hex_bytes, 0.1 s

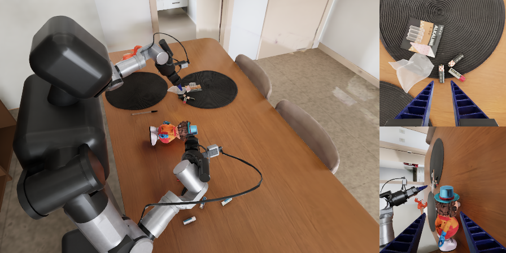R 9 804 698, 9 34 93, 16 92 -35, 65. L -64 847 1142, 41 88 23, 48 0 -87, 34. Camera 931, -1 72 70, 100 1 0

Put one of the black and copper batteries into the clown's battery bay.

7F981B8408008008005F3800800800800800800AC3
